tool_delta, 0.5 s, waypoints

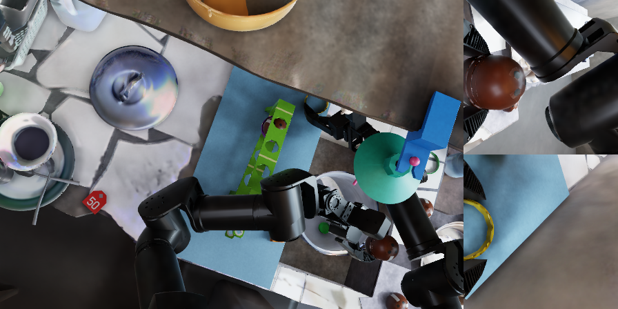R 377 1152 317, -48 56 68, 81 0 58, 67. L 463 984 -80, 74 49 -46, -52 -1 -85, 60. Camera 1380, 12 98 13, 99 -12 0

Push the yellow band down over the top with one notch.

R507500480500500500459 L500500500500500500459
